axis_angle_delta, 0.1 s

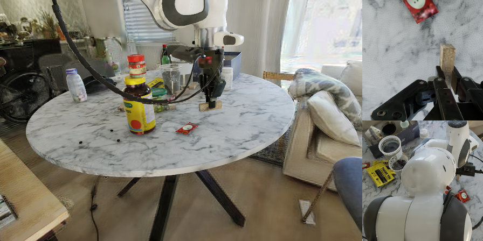R 592 -365 47, -3 -3 -100, 53 85 -5, 15. Camera 92 -649 280, 69 57 -45, 61 -79 -6

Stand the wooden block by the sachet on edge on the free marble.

position: 1.1 -0.1 -2.0; rotation: 0.71 -0.60 0.37 2.7; gripper: 0.0
